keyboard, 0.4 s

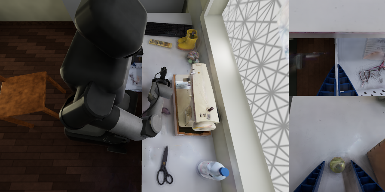R 126 961 536, 12 74 66, 99 0 -17, 59. L -79 1047 736, 43 90 -9, 0 -9 -100, 3. Camera 980, 0 92 40, 100 0 0

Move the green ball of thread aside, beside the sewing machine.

R> a1 x38 L> x3
